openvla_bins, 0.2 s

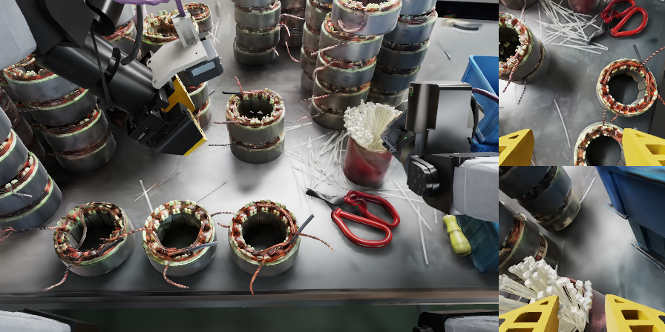R 276 -54 592, 30 -29 91, 71 70 -1, 27. L -77 -59 465, 60 33 73, 34 72 -60, 58. Camera 539, -2 -67 -74

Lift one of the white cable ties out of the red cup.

129 128 128 128 128 128 70 141 117 128 131 132 116 158
